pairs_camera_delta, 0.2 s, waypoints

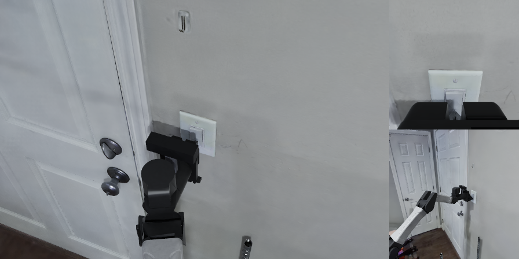R 0 36 959, 36 -72 59, 93 27 -23, 0. Camera 947, -1 -61 -79

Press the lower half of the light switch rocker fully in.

rotation rx=+0.1 ry=-0.1 rz=-0.1
